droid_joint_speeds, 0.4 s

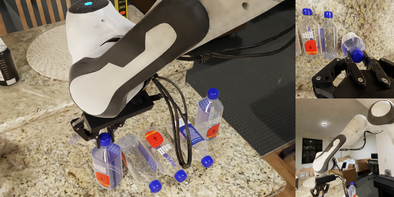R joints 26 13 2 -125 1 140 28, 496 260 165, 0 1 -100, 0 100 1, 31. Camera 23 421 741, 64 -38 -67, -51 -86 0

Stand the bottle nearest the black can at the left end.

[0.00, -0.06, 0.00, 0.03, -0.01, -0.10, 0.01, 0.34]
